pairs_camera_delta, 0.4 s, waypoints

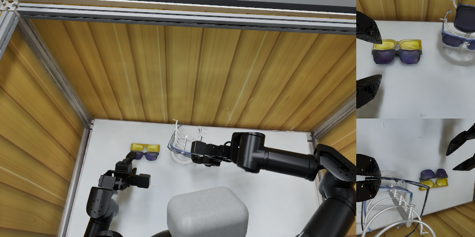R 66 166 1174, -49 16 86, 17 -95 27, 4. L -194 200 1233, 21 -14 97, -8 98 16, 58. Camera 1270, 1 -45 -89

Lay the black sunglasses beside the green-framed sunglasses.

R: position x=-19 y=+37 z=-16 rotation rx=+0.7 ry=+0.8 rz=+0.1 grip=-4 | L: position x=+13 y=+14 z=-41 rotation rx=+7.1 ry=+3.5 rz=+3.1 grip=+7
